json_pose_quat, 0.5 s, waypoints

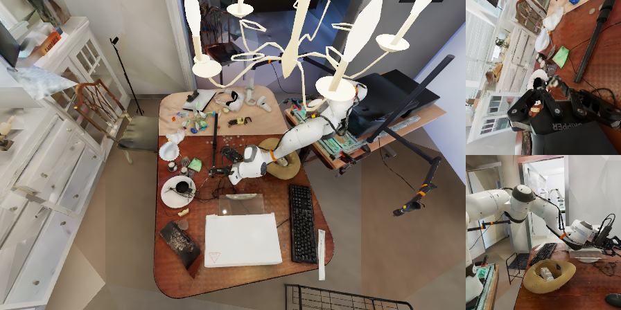R 859 17 141, 66 -55 -51, -64 -7 -76, 44. Camera 991 578 1195, -24 -49 -84, -90 43 0
{"arm": {"position": [0.859, 0.017, 0.141], "rotation": [0.096, -0.546, 0.674, -0.488], "gripper": 0.044}}

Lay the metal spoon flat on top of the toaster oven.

{"arm": {"position": [0.874, 0.036, 0.136], "rotation": [0.101, -0.532, 0.670, -0.507], "gripper": 0.004}}
